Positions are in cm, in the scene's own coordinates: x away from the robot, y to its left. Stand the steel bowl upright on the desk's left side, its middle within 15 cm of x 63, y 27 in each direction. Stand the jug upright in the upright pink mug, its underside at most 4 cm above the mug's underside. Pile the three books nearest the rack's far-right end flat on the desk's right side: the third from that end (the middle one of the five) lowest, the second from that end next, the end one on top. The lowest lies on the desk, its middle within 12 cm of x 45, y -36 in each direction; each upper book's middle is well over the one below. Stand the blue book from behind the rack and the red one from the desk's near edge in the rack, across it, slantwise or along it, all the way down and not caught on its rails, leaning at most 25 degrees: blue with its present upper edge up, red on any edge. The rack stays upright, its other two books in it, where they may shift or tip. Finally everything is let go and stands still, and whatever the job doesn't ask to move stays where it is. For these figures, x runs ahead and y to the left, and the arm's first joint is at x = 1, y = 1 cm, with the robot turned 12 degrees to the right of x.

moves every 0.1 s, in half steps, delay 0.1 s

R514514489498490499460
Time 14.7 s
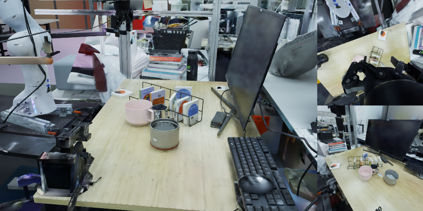C523 R459552580496598519545485588089e342476569

R529528477498482499460
R553556453497462495460
R572578430495446493463
R592600412494430492473
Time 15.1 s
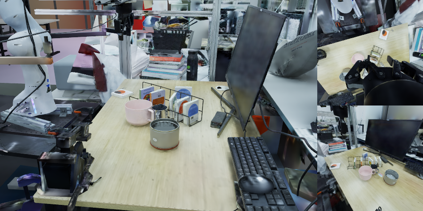C523 R463558576496598517532485594058e348475568

R602610403494420492482
R612614400494412492492
R618614400491410492500
R620612400491408492500
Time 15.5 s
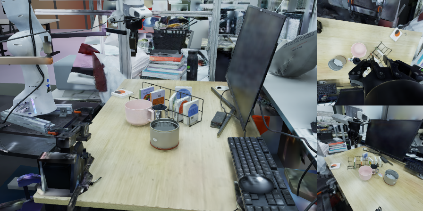C523 R476575561495599512491487599040e364476565

R622612398490406490500
R622610398492406491500
R621610395490406490500
R620608394492410491500
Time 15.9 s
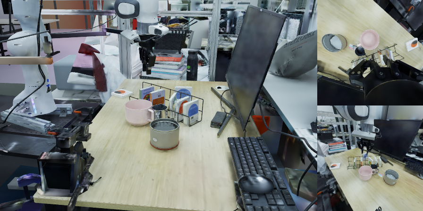C523 R491592548496600506448493585040e384480562

R617608394492414491500
R603590408494428492500
R589574423492440494500
R567548446494458495500
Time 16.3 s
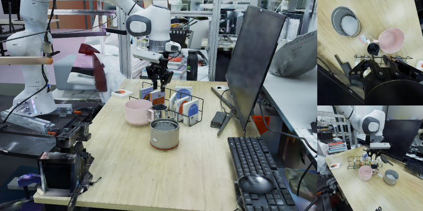C523 R503608535498600502420498560040e399488558

R550528464497470495500
R535510479498482496500
R524498486500488497500
R518494491500494497500
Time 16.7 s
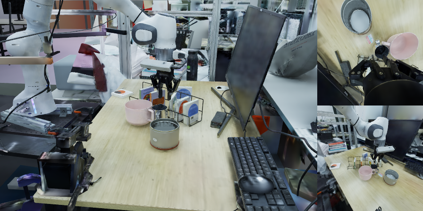C523 R508612531499600500414499551040e405492556

R515494491
R512494492
R512496492
R509496492
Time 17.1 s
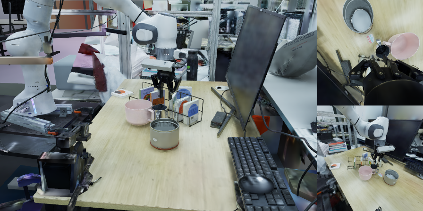C523 R509611531500600500414500550040e405492556

R507500495
R504502498
hold
hold
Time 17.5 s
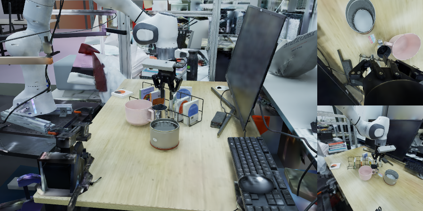C523 R510611530501600500413500549040e405492555

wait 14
R499520494497502495500
R500544490493506489500
R500570490495506491500
R498592493495506493500
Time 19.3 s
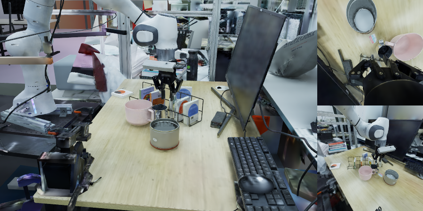C523 R510614529503600499413503549040e407493555

R497588497497504497500
R500574497497504497500
R497558500497504497500
R496546502498504496500
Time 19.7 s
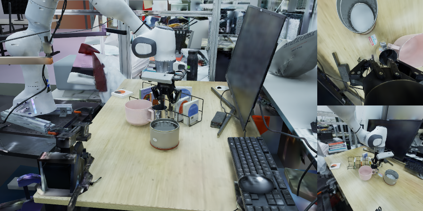C523 R510625529503600499413503550040e410496555

R496530502498504496500
R496518502498504496500
R497510503498504496500
R499506502498504496500
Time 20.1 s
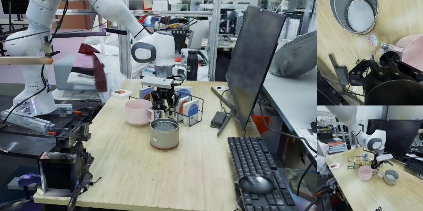C523 R509629529503600498413503549040e412498554

R499506502498504496500
R497506503
R497504503
R497502503
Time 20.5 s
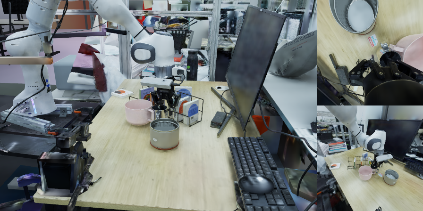C523 R509630529504600498414505550040e412498554

hold
hold
R498496499
R498496499
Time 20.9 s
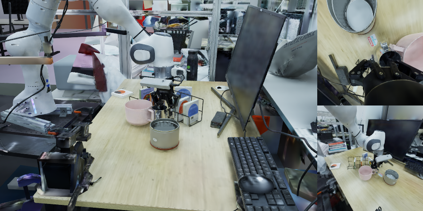C523 R509630530505600497414506551040e412498554

R498496499
R498496499
R498496499
hold
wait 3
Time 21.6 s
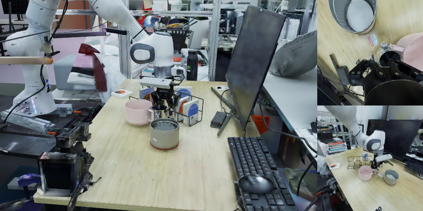C523 R509630529505600497414506551040e411498554

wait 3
R500500500500500500460
R500500500500500500460
R500500500500500500462
R500500500500500500472
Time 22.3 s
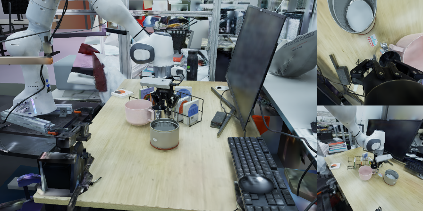C523 R509630529505600497414506551024e411498554

R500500500500500500481
R500500500500500500491
hold
hold
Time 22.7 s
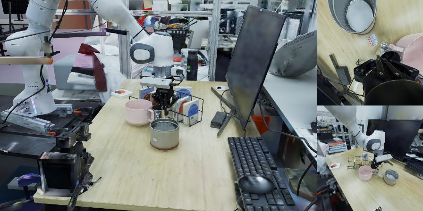C523 R509630529505600497414506551004e410497555

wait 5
R498476506
R495452509
R497414510
R497384507
R492350506
R491330505
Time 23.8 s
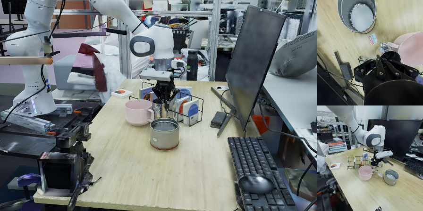C523 R509617530506600497414506551004e405492556

R452358518
R415396531
R378450545
R353488553
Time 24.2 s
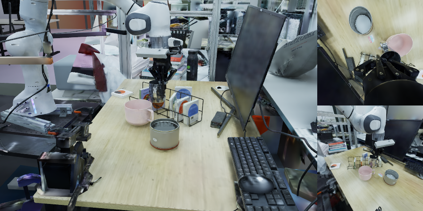C523 R504600532506600497414507551004e394485558

R375518545
R408534534
R451526519
R481516508
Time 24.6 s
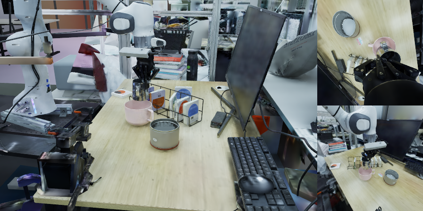C523 R485603539503600498414504551004e382479561

hold
R510494500
R513490500
R513490500
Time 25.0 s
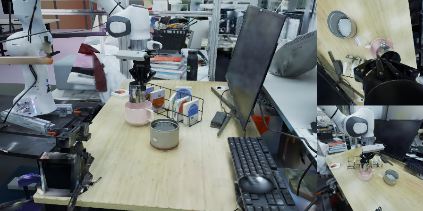C523 R484605539503600498414504551004e381479561

R510492500
R506494499
R503496500
hold
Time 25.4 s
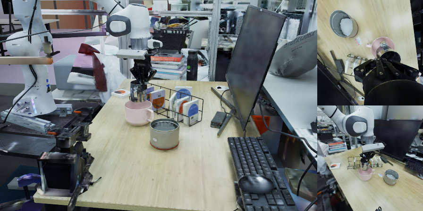C523 R485603539505600497414506551004e381479561

hold
hold
hold
hold
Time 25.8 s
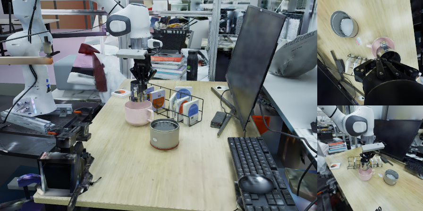C523 R485603539505600497414506551004e381479561

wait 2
R501526498
R501552496
R501580496
R501600496
R503602497
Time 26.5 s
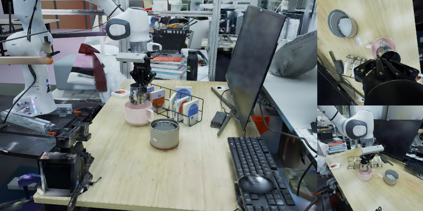C523 R485610539506600497414506551004e384480561

R504594498
R506574499
R506556499
R506544499
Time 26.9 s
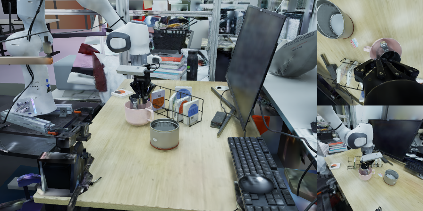C523 R484622539505600497414506551004e391483559

R505540497
R504540498
R503542497
R501534498
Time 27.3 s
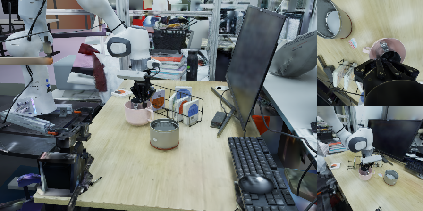C523 R485626539505600497414506551004e394485559

R501524498
R503514500
R504510498
R504508498
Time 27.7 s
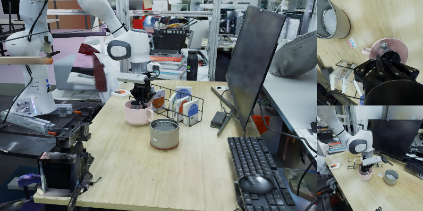C523 R484628539505600497414506551004e396486558

R504508498
R503508500
R503504500
R503502500
R503500500
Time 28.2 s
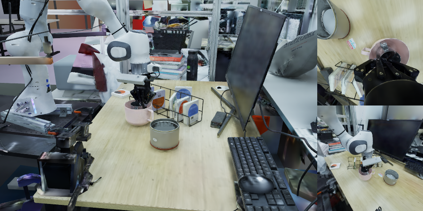C523 R484629539505600497414506551004e396486558

hold
hold
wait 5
R500500500500500503515
R500500500500500503515
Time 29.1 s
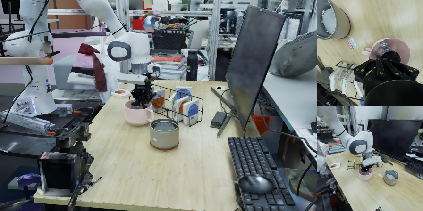C523 R485629539505600497414506551005e397486558

R500500500500500503515
R497500500500500503505
R494500501
R494500501
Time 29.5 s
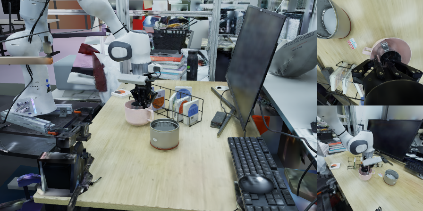C523 R485629539505600497414506551019e397486558

hold
hold
hold
hold
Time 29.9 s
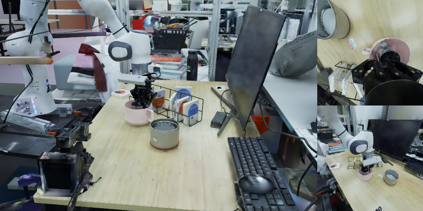C523 R485629539504600498414505551019e396486558

hold
R494476501
R490456502
R490428502502500501500
R492404501
R500386482503500505500
R505378463505502507500
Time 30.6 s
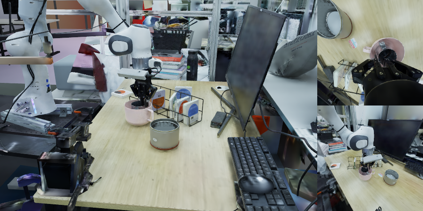C523 R485621539503600498414503551019e393484559

R521412417503502505500
R536450380503504503500
R541488355
R545514346502506501500
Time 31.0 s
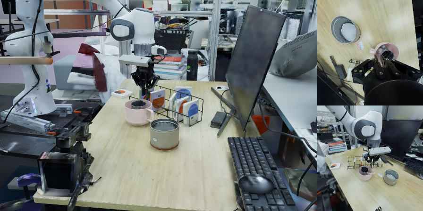C523 R488606525501600500415501552019e389483556

R549534354502506501500
R550542365
R544546399
R535546425
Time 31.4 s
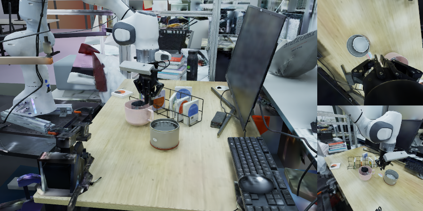C523 R493610504501600500416500555019e397488550

R526534459
R518522481
R512510492
R508502496
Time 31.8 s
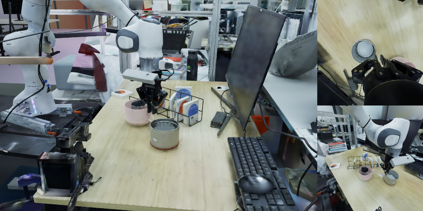C523 R495614499500600500416500555019e401491547

R505500497
R504502498
R504504498
R501504498
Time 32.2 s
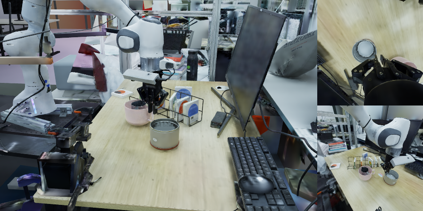C523 R495614499500600500416500555019e402492547

R501504498
hold
hold
hold
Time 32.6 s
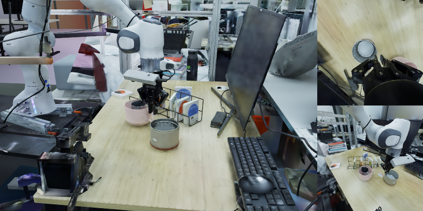C523 R496614499500600500416500555019e402492547

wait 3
R505520494500500500521
R509542489500500500521
R509560489500500500519
R509572489498500499510
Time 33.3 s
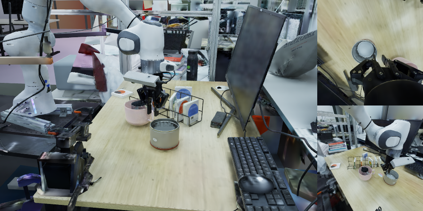C523 R495618498499600501416498555039e404494546

R509566492
R508556494
R505542497
R503534500
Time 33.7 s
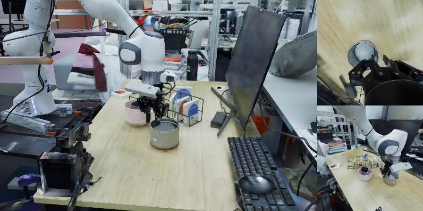C523 R495627498498600501416498555041e408497544

R503522500
R503512500
R503506500
R504502501
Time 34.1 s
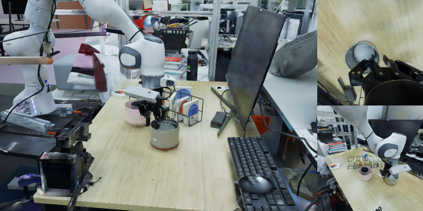C523 R495630497498600501416498555041e409498544

hold
R497502503
R495502503
R495500503
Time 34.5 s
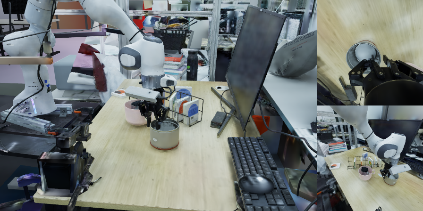C523 R496630497500600500416500555041e409498544

R496498502
R499496502
R499494502
R499494502
R499494502
R497496500
R497496500
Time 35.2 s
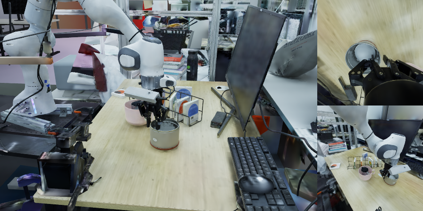C523 R496630498500600500416500555041e409498543

hold
hold
hold
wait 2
R500500500500500500460
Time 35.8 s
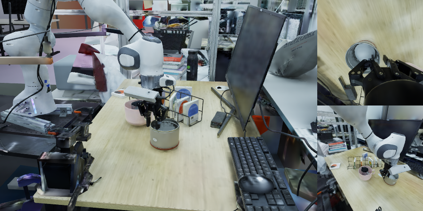C523 R496630498500600500416500555041e408498544

R500500500500500500460
R500500500500500500462
R500500500500500500472
R500500500500500500482
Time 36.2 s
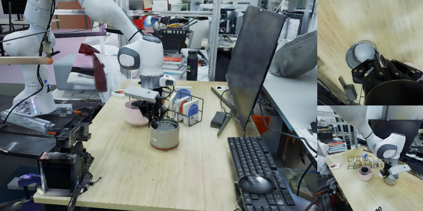C523 R496630498500600500416500555014e408498544

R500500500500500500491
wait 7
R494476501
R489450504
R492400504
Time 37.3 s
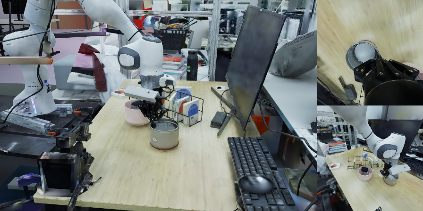C523 R495629498501600500416500555004e407496544

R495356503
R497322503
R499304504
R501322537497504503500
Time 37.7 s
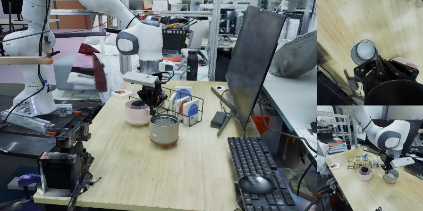C523 R495612499501600501416501554002e401491547

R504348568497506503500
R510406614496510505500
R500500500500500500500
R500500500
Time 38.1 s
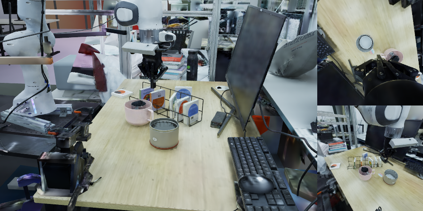C523 R497589510503600502416501554001e391484552

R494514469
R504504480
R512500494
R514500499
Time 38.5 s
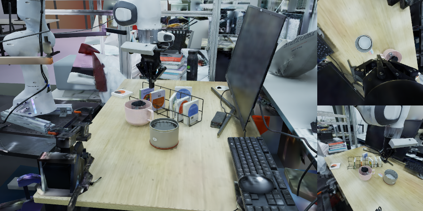C523 R494590506502600502416500555001e390484552

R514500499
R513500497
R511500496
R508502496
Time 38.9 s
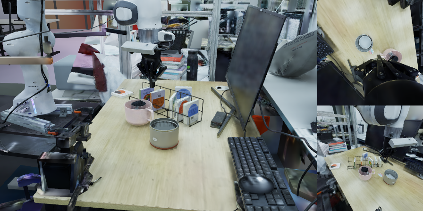C523 R495590507502600502416501554001e391484552

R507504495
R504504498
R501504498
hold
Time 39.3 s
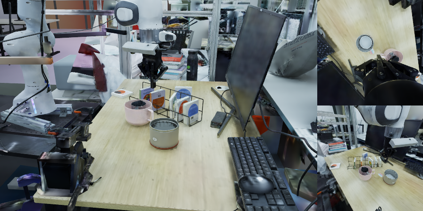C523 R496590506502600502416501554001e391484552

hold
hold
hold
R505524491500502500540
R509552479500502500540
